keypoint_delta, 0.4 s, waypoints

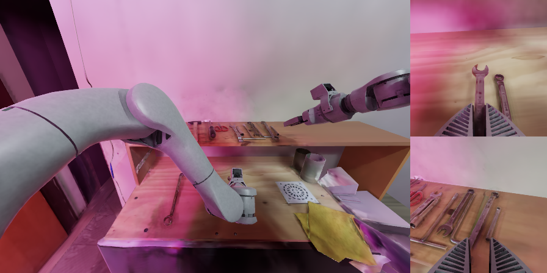R 383 236 649, -21 55 81, 97 1 25, 27. L 121 531 550, 8 62 78, 99 1 -10, 15. Base. Camera 611, 0 41 91, 100 1 0

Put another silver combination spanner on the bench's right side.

R500500500496500499504500501 L506563495486484514515484511 B500500500
